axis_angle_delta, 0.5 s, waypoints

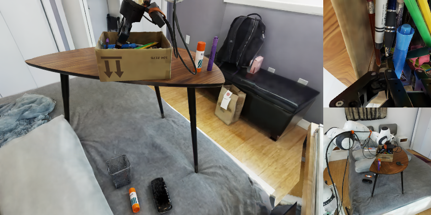R 806 121 72, 43 19 -88, -68 71 -18, 17. Camera 296 548 275, 46 -65 -60, -80 -60 2

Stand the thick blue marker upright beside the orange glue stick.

position: -3.3 -2.8 4.2; rotation: -0.68 0.74 0.00 12.4; gripper: 0.0
